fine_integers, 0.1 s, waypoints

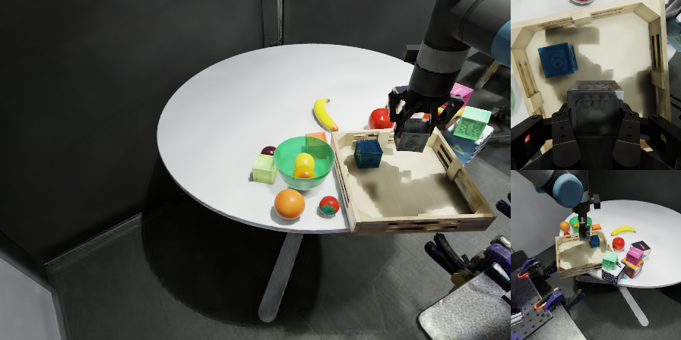R 467 47 156, 1 0 -100, -61 -79 0, 45. Camera 142 553 587, 65 -26 -71, -44 -89 -8
46685,4677,15645,-29739,10084,-100,4510

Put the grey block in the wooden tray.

46718,10716,9994,-30411,7768,38,531
